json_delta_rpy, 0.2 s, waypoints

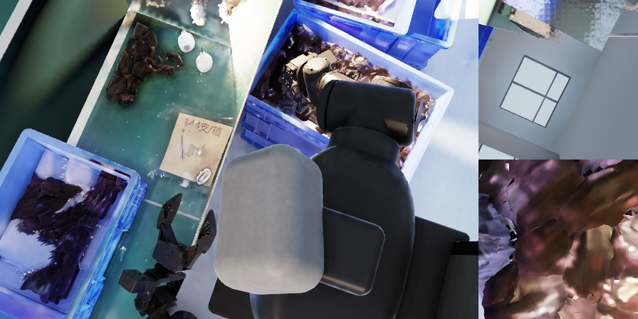R 127 -512 -238, 0 3 -100, -77 64 2, 81. L 256 -37 195, -6 -96 26, -90 17 41, 89. Camera 129 35 1084, 7 -21 -98, -94 -33 0

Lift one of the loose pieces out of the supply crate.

{"right": {"position": {"x": 0.8, "y": -0.2, "z": -1.6}, "rotation": {"roll": 0.0, "pitch": -0.1, "yaw": 0.1}, "grip": 0.87}, "left": {"position": {"x": 10.5, "y": 1.2, "z": 5.6}, "rotation": {"roll": -1.3, "pitch": 1.1, "yaw": 1.6}, "grip": 0.95}}
